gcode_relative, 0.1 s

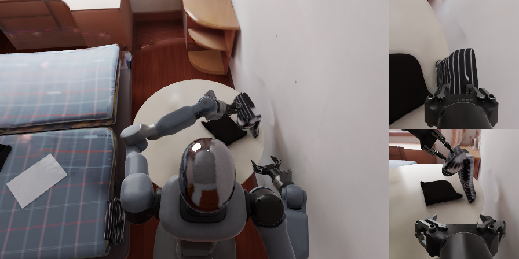R 302 -326 481, 79 22 -57, 27 -96 0, 103. L 555 -225 547, 37 -67 -65, 17 -63 75, 38. Camera -145 36 1622, 47 -1 -88, 1 -100 2

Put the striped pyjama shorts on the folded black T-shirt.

T2 G91 G1 X-4.5 Y13.9 Z-3.0 A1.8 B0.8 C0.1 S0.0
